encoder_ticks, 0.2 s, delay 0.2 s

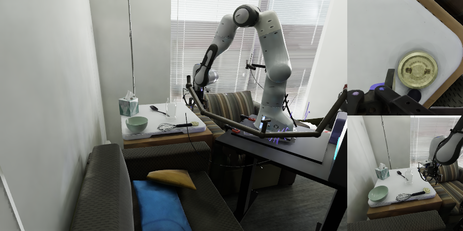R joints 18 22 -10 -141 10 160 -97, 463 40 89, -3 -2 -100, -100 -8 4, 87. Camera -276 1161 584, 61 -70 -36, -75 -66 1
2249,2303,1929,446,2163,3872,950,87

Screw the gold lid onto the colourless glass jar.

2208,2336,1970,463,2178,3912,885,87
